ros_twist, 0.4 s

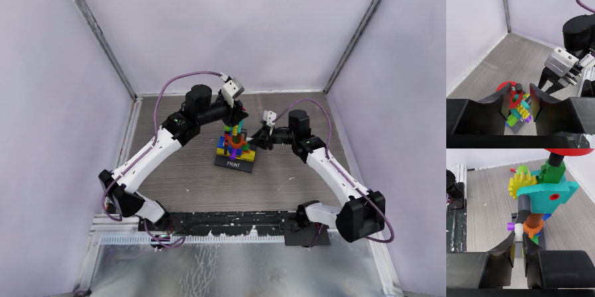R 270 -81 242, 25 93 -26, 97 -25 2, 13. L 308 -42 381, 49 -84 -23, -86 -50 -1, 36. Camera -164 11 956, 49 2 -87, -1 -100 -3

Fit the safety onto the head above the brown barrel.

right_twist: {linear: {x: 0.000, y: 0.000, z: 0.000}, angular: {x: 0.00, y: 0.00, z: 0.00}}
right_gripper: {position: 0.000}
left_twist: {linear: {x: -0.051, y: 0.098, z: 0.030}, angular: {x: -0.03, y: -0.03, z: 0.02}}
left_gripper: {position: 0.036}
